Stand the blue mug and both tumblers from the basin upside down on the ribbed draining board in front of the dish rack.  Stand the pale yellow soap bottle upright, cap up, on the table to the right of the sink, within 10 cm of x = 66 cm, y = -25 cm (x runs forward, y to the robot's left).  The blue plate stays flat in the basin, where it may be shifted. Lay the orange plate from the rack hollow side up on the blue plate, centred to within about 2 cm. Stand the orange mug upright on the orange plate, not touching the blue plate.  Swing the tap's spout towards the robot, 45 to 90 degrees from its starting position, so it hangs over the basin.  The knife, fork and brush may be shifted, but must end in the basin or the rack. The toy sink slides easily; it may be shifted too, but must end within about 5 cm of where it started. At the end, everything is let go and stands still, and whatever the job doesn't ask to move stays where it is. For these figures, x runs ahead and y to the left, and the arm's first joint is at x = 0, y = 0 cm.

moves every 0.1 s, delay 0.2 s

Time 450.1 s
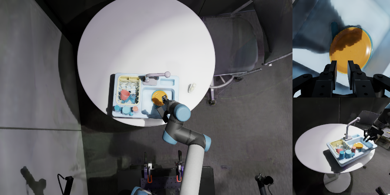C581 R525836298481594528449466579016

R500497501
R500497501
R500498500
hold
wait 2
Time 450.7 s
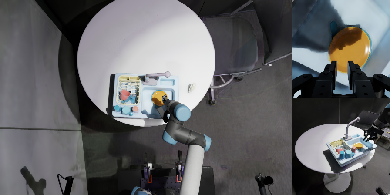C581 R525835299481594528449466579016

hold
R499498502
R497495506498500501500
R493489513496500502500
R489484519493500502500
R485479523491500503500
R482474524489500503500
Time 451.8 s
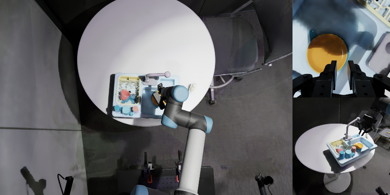C581 R517822310476596512450477584016

R472467509487500501500
R474469505488500501500
R478474503490500501500
R483482501493500501500
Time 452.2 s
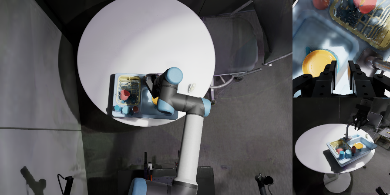C581 R506808314474597497450490586016

R489490501496500500500
R495498500
R499502501
R500504501
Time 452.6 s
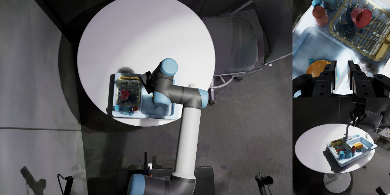C581 R501801314474596489451496587016

R500503501
R500503501
R500503501
R500503500
R500501500
hold
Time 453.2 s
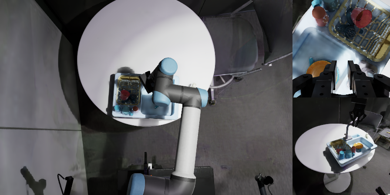C581 R501801314474596489451497587016

R492510502496500500500
R470536506487500499500
R443568507476500498500
R425589502470499495500
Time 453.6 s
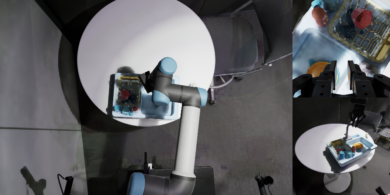C581 R499804315474595486451500587016

R426588494471498494500
R446564491479498494500
R474531494490499497500
R494508498
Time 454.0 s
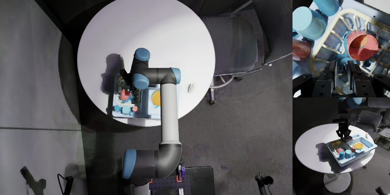C581 R474832314480586454450532581016

hold
hold
hold
R500501498500500500505
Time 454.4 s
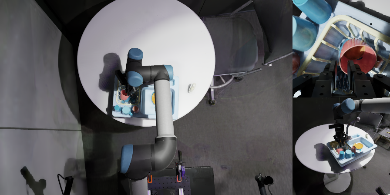C581 R470838313482584449451537579016

R499504497500500500505
R499505496500500500505
R499504496
R499503496
R499503496
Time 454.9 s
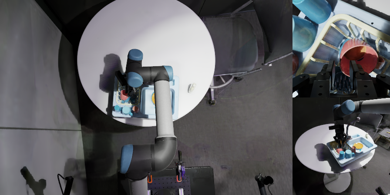C581 R470839312482584449451537579021

R498502497
R498501497
R498501498
R499501498
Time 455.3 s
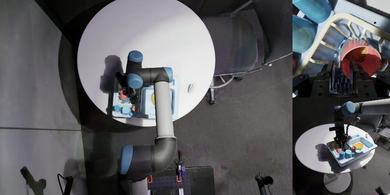C581 R470841311482584449451537579021

R499500498
R498499498
R498499498
R498500498
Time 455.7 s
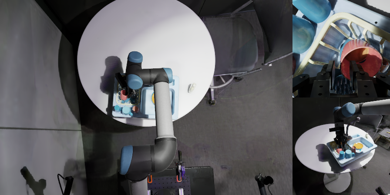C581 R470842310482584449451537579021

R499500498
R499500498
R498500499
R498500499
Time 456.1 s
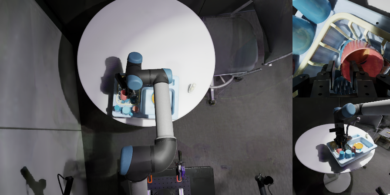C581 R470843310482584449451537579021

R498500499
R499500498
R499500498
R499500498
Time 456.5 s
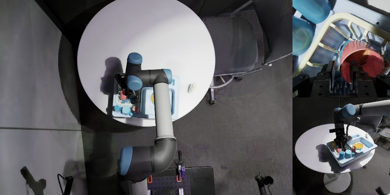C581 R469844309482584449451537579021

R499499499
R499498499
R498497500
R498497500
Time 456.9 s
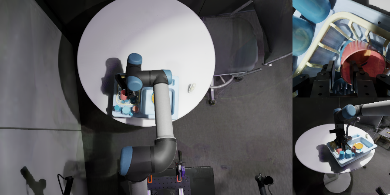C581 R469845309482584449451537579021

R499497500
hold
hold
hold
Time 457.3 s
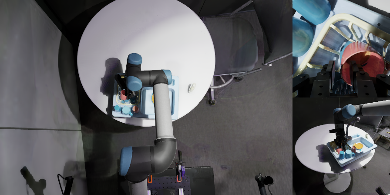C581 R469844309482584449451537579021

hold
R500500500501500500479
R500500500501500500479
R500500500500500500481
R500500500499500500494
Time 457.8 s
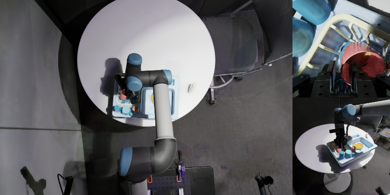C581 R469844309482584449451537579012

R500501500500500500494
R500502500500500500494
hold
hold
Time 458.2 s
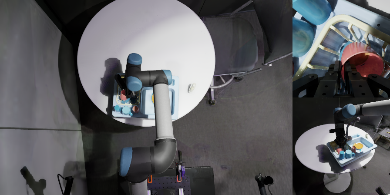C581 R469844309482584450451536579006

hold
hold
R500496500
R500491500
R500487500
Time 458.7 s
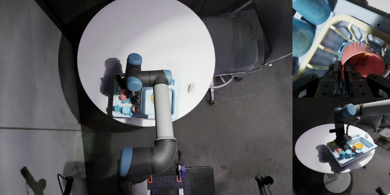C581 R469844309482584449451536579006

R500485500
R500483501
R500482501
R500487501
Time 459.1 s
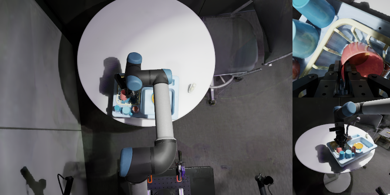C581 R469840309482584449451537579006

R500492501
R500495501
R500496501
R500496500
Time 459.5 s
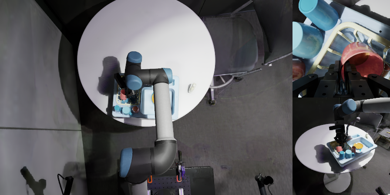C581 R469838309482584449451537579006

R500496500
R500497500
hold
hold
hold
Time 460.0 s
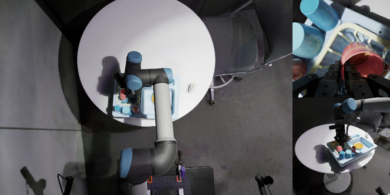C581 R469837309482584449451537579006

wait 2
R508494501503502496494
R529478502509507487494
R556457502517515477494
R577439499524523470494
R583431495528528468494
R574436491526527473494
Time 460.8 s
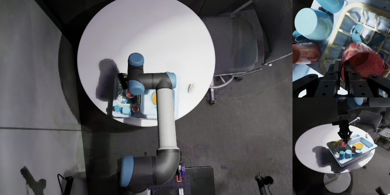C581 R482827310493593463467533589006

R551455491518519482494
R524480494508509492494
R506496498502502498494
hold
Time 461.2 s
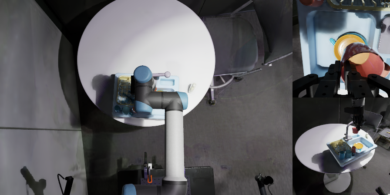C581 R505806307516598490501510600006

hold
R501502500
R501502500
hold
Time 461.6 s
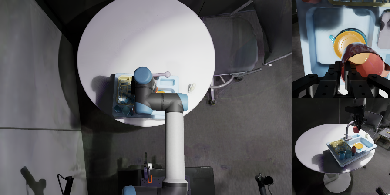C581 R506806307516598491502508600006

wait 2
R501505501500501499494
R505518502502502498494
R510534503504504496494
R515549501506506495494
R518556498507508494494
R519560493508508494494
R518557489508508494494
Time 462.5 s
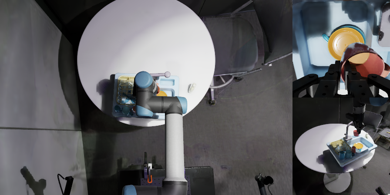C581 R510818308521598496508502600006

R517550486507508494494
R514539487505507495494
R509526490503504497494
R504513495
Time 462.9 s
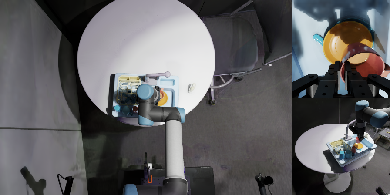C581 R516837304528596503518491598006

R501505498
hold
hold
hold
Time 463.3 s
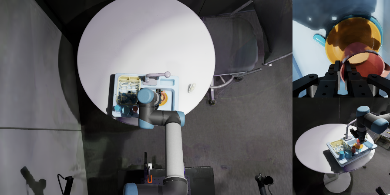C581 R518842302530595504520489597006

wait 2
R499502501
R499504501501500501494
R499505501
R499504501501500502494
R498503501
R498503501500500502494
R499502501
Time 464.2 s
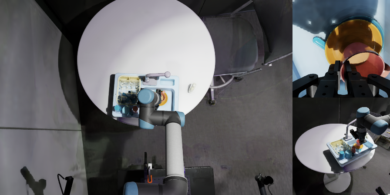C581 R518844302528596505520489597006

R499502501
R499502501
R499503501
R499503501
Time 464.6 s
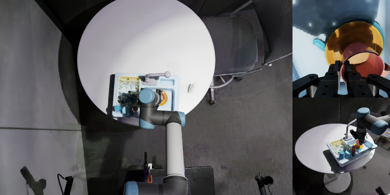C581 R517844302527596505521489597006

R499503500
R499503500
R499503500
R499503501
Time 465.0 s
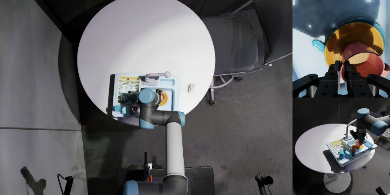C581 R517845302527596505521489597006

R499503500
R499503500
hold
hold
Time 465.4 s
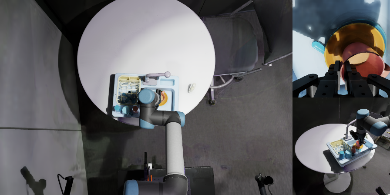C581 R517846302527596505521489597006

hold
hold
R499500500501500501514
R500500500501500501512
R500499500500500500512
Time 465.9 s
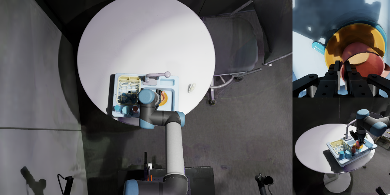C581 R517847302527596505521489597006

R500498501
R499494500
R498491500
R497488500
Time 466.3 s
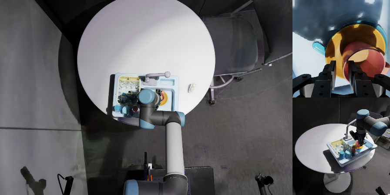C581 R517847302527596505521489597018

R496486501
R496485501
R496485501
R496485500
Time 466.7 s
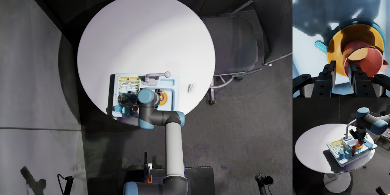C581 R516844302527596505521490597018

R496485501
R497488501
R499493501
R500495501
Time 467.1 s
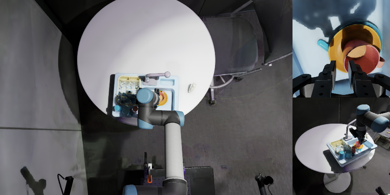C581 R515840302527596505521490597018

R500496501
R500496501
R500497501
R500497501
hold
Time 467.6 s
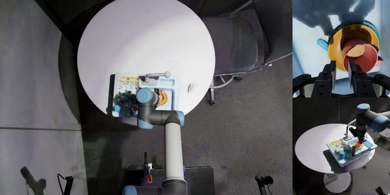C581 R514839302527596505521489597018

hold
R501494503500500501500
R504479511499499503500
R508457521498497505500
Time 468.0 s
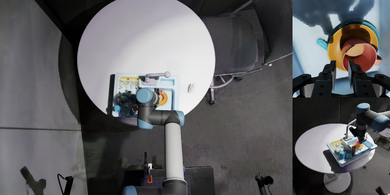C581 R514838302527596505521489597018

R512435527497495507500
R515418526497494508500
R516409520497494509500
R515408512498495509500
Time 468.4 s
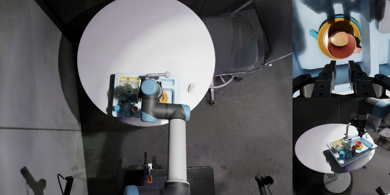C581 R517821309520598503517493598018

R513415504498495508500
R510431498499496507500
R507455496499497504500
R503480498
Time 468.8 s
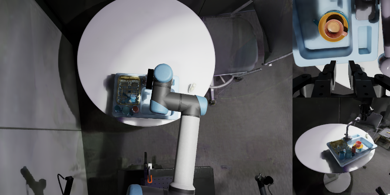C581 R522790313510600501511498599018

R501495500
hold
hold
hold
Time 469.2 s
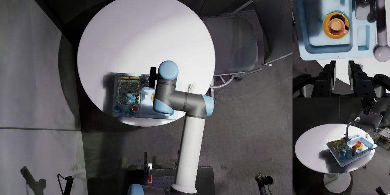C581 R523781312507600501509499600018

R502504512500500502500
R505514538500498504500
R508525560499496507500
R508527555499496506500
R505517529499498504500
R501507508
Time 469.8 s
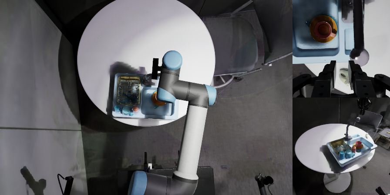C581 R525786326502600501506499600018

R500502501
R500503500
R500503500
R500503500
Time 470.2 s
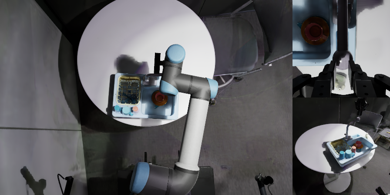C581 R526788331500600500505500600018

hold
hold
hold
R500501500500500500525
R500501500500500500525
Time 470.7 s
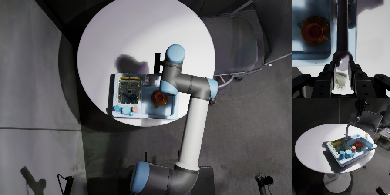C581 R526789331500600500505500600018

R500507500500500500524
R500512500500501500511
R500516500
R500514500
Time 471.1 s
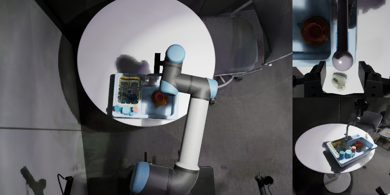C581 R526790331500600500505500600043

R500513499
R500512498
R499509494500505500500
R499504491500509500500
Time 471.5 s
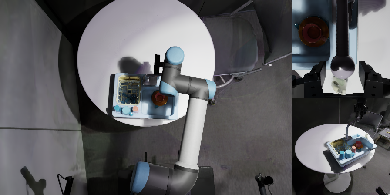C581 R526796331500600500506500600043

R498500487500514499500
R497497486501515499500
R496496485501517499500
R495496485501517500500
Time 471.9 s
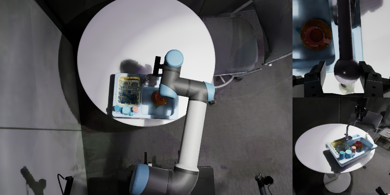C581 R525799328500600499518501598043

R494496485501516500500
R493496485501516500500
R492496485501516500500
R492497485501516500500
